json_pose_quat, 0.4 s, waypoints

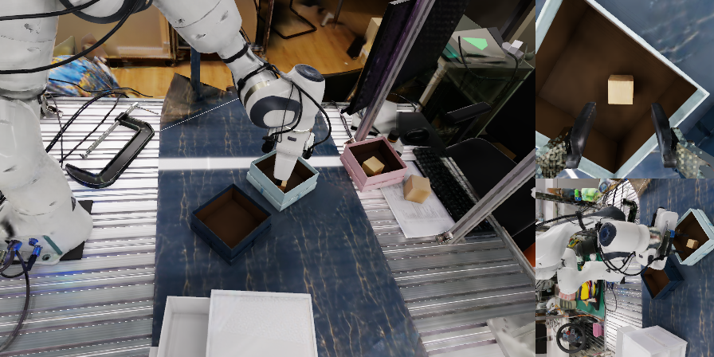R 568 96 77, 0 0 -100, -37 -93 0, 53. Camera 317 -508 773, 22 63 -74, 97 -17 15
{"arm": {"position": [0.568, 0.096, 0.077], "rotation": [0.000, 0.983, -0.186, -0.001], "gripper": 0.053}}

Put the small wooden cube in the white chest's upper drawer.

{"arm": {"position": [0.576, 0.098, 0.027], "rotation": [-0.001, 0.984, -0.180, 0.002], "gripper": 0.052}}
